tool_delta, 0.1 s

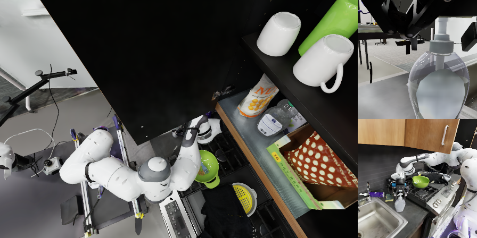R -28 1102 500, -79 57 24, 29 0 96, 65. Camera 1357, 0 89 45, 100 0 0

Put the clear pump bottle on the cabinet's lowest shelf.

R500500500501500499459
